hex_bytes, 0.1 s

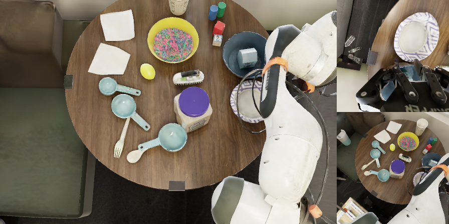R 337 1109 466, -22 97 0, -92 -21 -32, 40. Camera 1219, 0 95 30, 100 0 0

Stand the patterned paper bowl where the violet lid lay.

8347E882E7CB8257E98D7
